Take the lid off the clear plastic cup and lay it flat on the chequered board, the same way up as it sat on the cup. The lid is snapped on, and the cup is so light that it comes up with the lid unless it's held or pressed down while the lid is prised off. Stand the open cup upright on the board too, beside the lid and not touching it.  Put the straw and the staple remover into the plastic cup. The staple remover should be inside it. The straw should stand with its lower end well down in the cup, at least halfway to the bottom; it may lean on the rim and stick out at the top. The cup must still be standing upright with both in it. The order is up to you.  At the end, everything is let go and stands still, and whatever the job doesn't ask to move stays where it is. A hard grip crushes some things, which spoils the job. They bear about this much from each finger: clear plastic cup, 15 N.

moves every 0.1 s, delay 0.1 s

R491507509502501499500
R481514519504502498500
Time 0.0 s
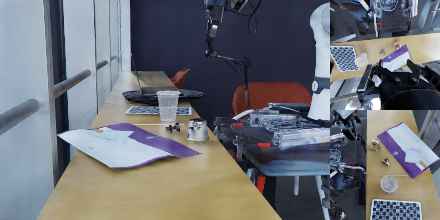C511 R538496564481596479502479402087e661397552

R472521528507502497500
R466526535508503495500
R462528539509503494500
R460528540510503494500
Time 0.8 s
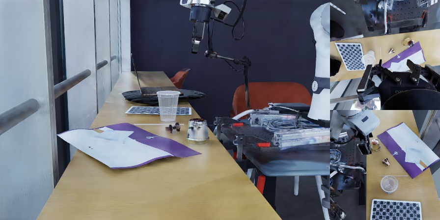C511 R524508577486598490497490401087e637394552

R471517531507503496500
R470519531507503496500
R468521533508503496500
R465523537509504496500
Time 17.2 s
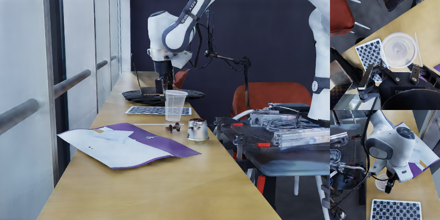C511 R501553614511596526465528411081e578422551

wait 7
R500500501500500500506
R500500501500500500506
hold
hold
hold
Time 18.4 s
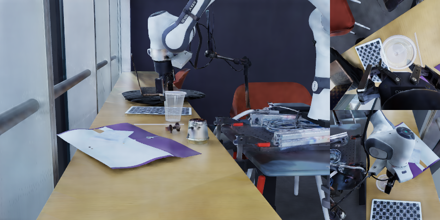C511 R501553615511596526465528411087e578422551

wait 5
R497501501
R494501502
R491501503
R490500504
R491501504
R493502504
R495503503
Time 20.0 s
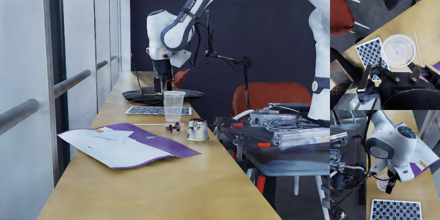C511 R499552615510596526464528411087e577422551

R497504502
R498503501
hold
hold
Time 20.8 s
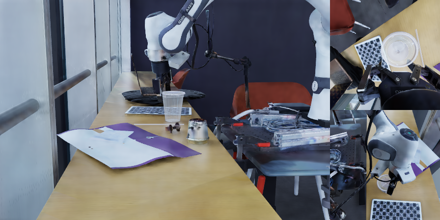C511 R498554616511596526465528411087e576424551

R501498499
R501498499
R501498499
R501499499
R501498499
R501498499
R501499499
R501499499
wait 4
R500500497500494500500
R499500495500488500500
R498499493500484501500
R496499493500481502500
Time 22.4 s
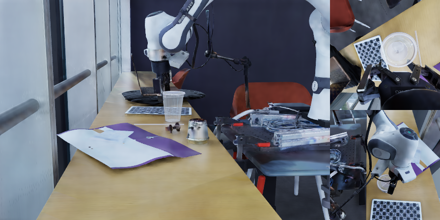C511 R498554614510596525471527408087e577423551

R498499497501486502500
R501499500502491501500
R503499502502495501500
R503499502502496501500
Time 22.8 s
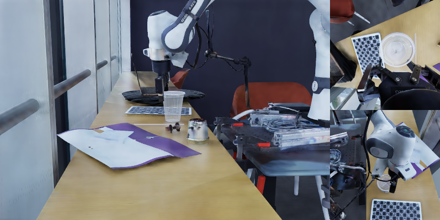C511 R497553612507597525481525405087e578422551

R503500502502497501500
R504500503503498501500
R504500503503498501500
R504500503503498501500
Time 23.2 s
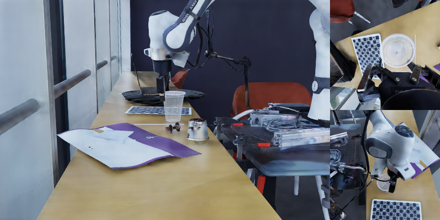C511 R498553612507597524483525405087e579421551

R504499502503498501500
R504499502503498502500
R502499503503499502500
R502499503503499501500
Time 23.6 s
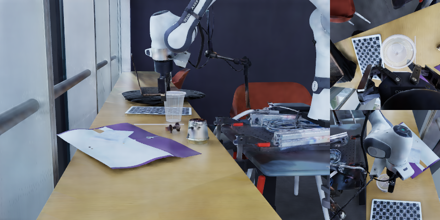C511 R499553612506597524483525405087e579421551

R501499503503499501500
R500500503503499501500
R500500503503499501500
R500500503
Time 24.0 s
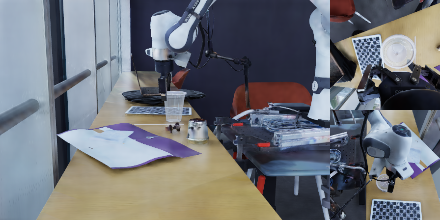C511 R500553612506597525484526405087e579420551

R500500502
hold
hold
hold
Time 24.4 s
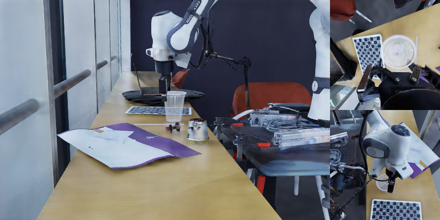C511 R500554613505596526484527405087e579420551

hold
R498499501
R495500501
R497500499500496500500
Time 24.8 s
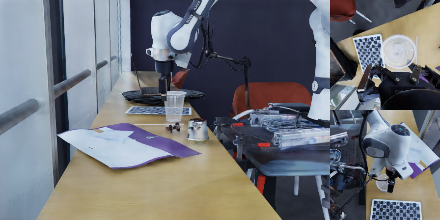C511 R500553613505596527483527405087e580420551

R498500498500493500500
R499500498500493500500
R500500497499494499500
R501500498499496499500
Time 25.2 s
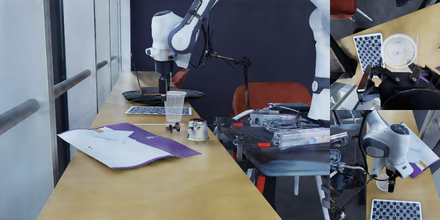C511 R499553613504596528486528405087e580420551

R500500498499496499500
R500500499499497499500
R500500499499497499500
hold
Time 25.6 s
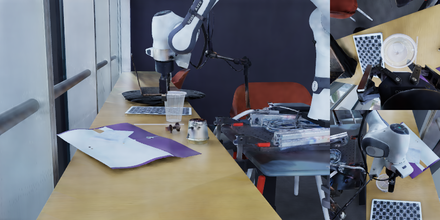C511 R499553612503596528488528405087e580420551

hold
hold
hold
hold
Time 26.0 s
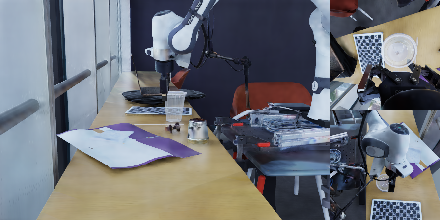C511 R499553612503596528490528405087e580420551

R501501499
R502501498
R502501498
R503501498
R503501499
R503500499
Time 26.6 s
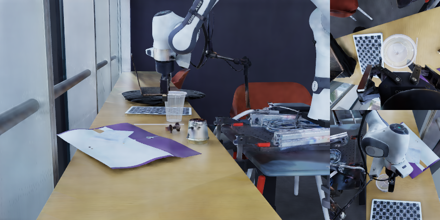C511 R500553612504596528490528405087e580419551

R502500500
hold
hold
hold
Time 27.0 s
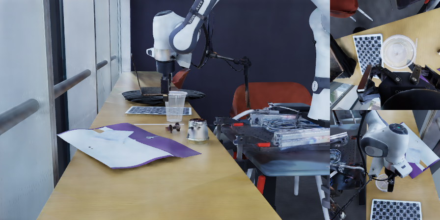C511 R500553612504596527490528404087e580419551

hold
R497501500
R494501500
R492501500
R490501500
R491501501
R492501501
R493502502
R493502502
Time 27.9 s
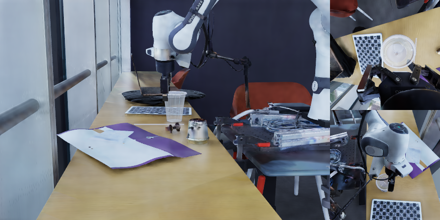C511 R500553611503596527490527404087e580419551

R493502502
R494502502
R496503502
R498504502
R499505501
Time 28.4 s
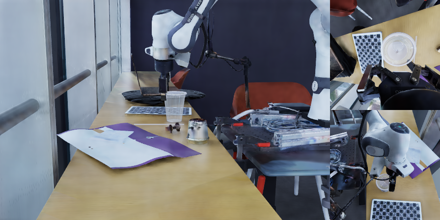C511 R498553612503596527489527404087e580419551

R500504501
hold
hold
hold
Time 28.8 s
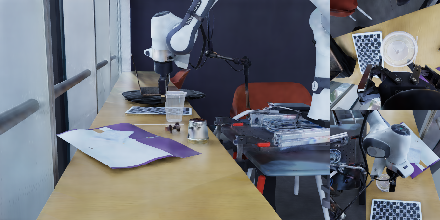C511 R498554612504596527489528404087e579420551

R501498500
R501498500
R501498500
R501498499
R501498499
R501498499
R501498499
R501498499
R501498499
R501498499
R501498499
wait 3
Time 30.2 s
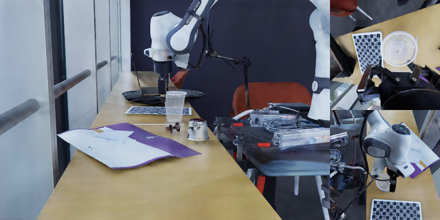C511 R498554612504596527489527404087e579420551

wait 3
R503501499
R504502499
R505501499
R505501499
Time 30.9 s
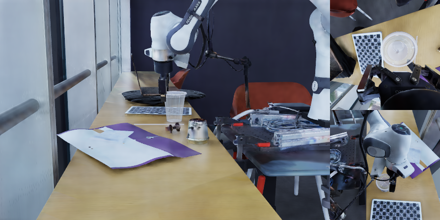C511 R498554612504596527489527404087e579420551

R503500500
R502499500
hold
hold
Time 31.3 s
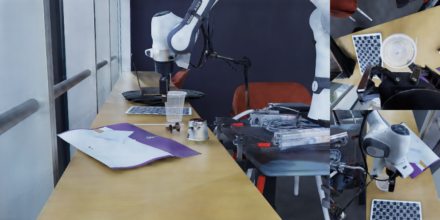C511 R499554611504596527489527404087e580420551

hold
hold
hold
hold
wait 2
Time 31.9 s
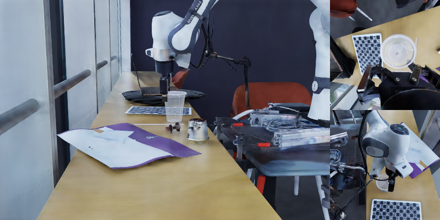C511 R499554611504596527489527404087e580420551

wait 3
R500500502
R499500503
R499500503
R499500503
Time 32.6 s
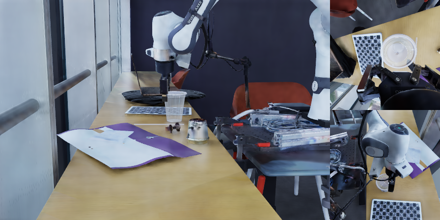C511 R499554612504596527489527404087e580420551

R499500502
R499500502
hold
hold
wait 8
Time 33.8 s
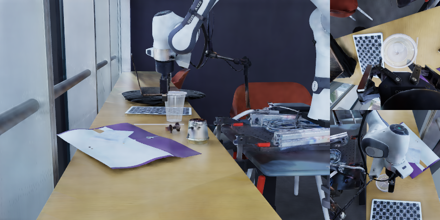C511 R499553612503596527489528404087e580420551

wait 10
R501501500
R502501500
R503501500
R505500500
R504500500
R504500500
R504500499
R504500499
R504500499
R504500499
R504500499
R503500499
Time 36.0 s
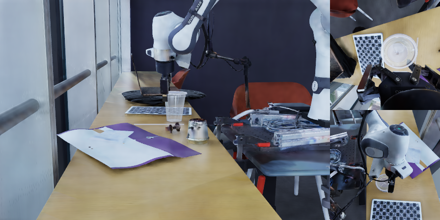C511 R500554613504596527490527404087e580420552

R501499499
R500498499
R500498500
R500498500
R500498500
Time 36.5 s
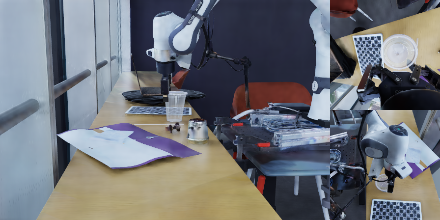C511 R500554612504596527490527404087e580420552

R500498499
R501498499
R501498499
hold
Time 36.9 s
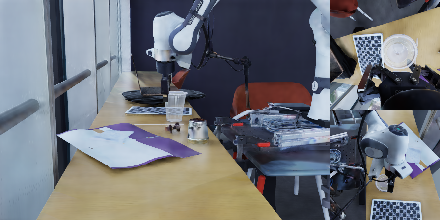C511 R500554612504596527489527404087e580419552

hold
hold
hold
hold
hold
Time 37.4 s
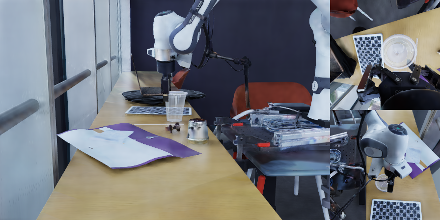C511 R501553612503596527490527404087e580419551

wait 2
R498501501500504500500
R496501500500508500500
R496501500500508500500
R496501500500506500500
R496502500499504499500
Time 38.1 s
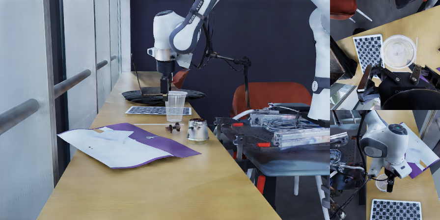C511 R500553612503596527486528405087e580419551

R497502500499503499500
R497502500499503499500
R497502500499503499500
R497502500
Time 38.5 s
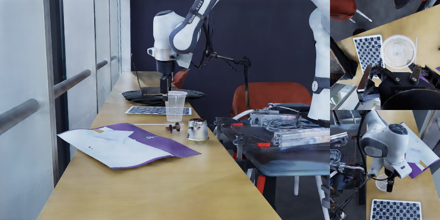C511 R500553612504596527484528405087e580419551

R496503500
R497504500
R498504501
R499504500
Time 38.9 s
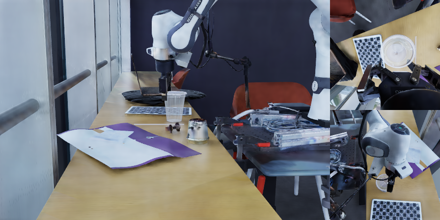C511 R500553612505596527483527405087e580419551

R499502500
hold
hold
hold
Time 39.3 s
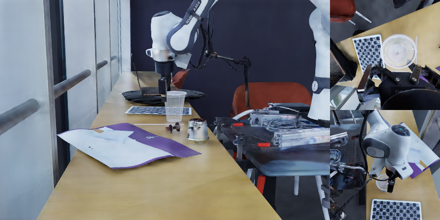C511 R500554612505596527483527405087e579420551

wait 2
R502499500
R503499500
R504499500
R505499500
R505499500
R504499500
R504499500
R504499500
R504499500
R504499500
R503498500
R502497500
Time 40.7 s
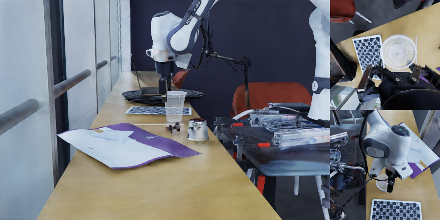C511 R500554612506596527483527405087e579420551

R501497500
R501497500
hold
hold
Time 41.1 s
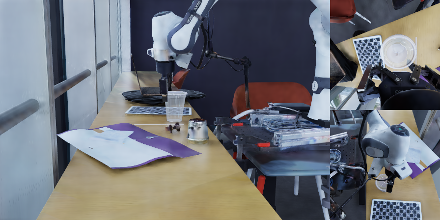C511 R501554612506596526482527405087e580420551

hold
hold
hold
hold
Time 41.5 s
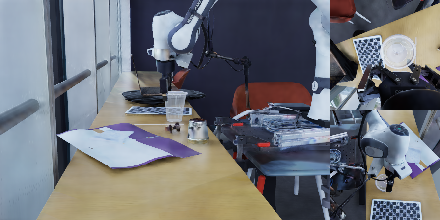C511 R501553612505596526482527405087e580419551

R499501500500499500494
R499501500500500500494
hold
hold
hold
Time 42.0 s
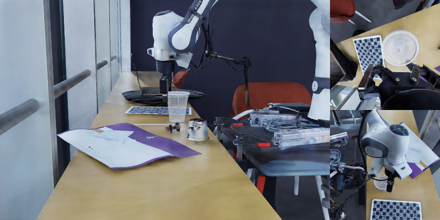C511 R501553612505596526483527405081e580419551

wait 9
R499500497501494499500
R499500494502488499500
R499500495502488499500
R501499494502485500506
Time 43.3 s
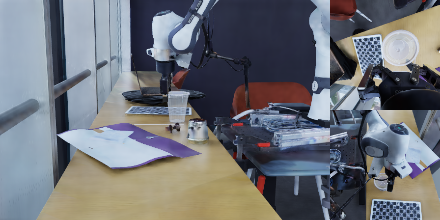C511 R500554611504596527487527405081e580419551

R502498493501482501506
R503497491501479501500
R505495490500478501500
R505493492500484501500
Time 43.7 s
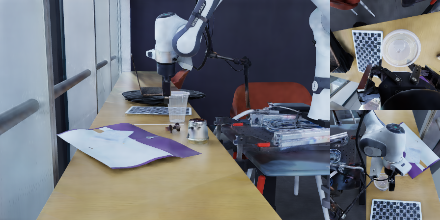C511 R500555610500596529503529404087e580419551

R505492495500490501500
R504491497500494501500
R503492497500496501500
R502493498500497501500
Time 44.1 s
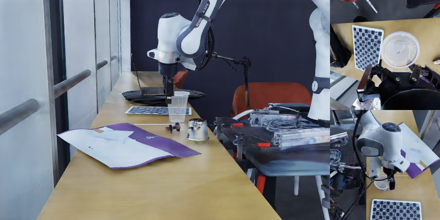C511 R500555609498596529511529405087e582418551

R502493498500497501500
R502494498
R502495499
R502497499
